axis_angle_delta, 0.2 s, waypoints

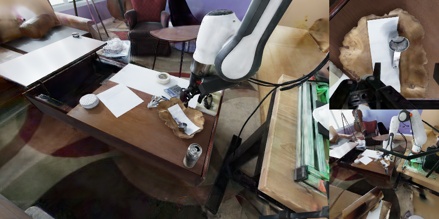R 443 98 234, -1 2 -100, 51 86 1, 70. Camera 317 521 665, 36 -55 -75, -81 -58 4

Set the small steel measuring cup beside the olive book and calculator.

position: 1.5 0.4 -4.2; rotation: -0.49 -0.33 -0.80 2.0
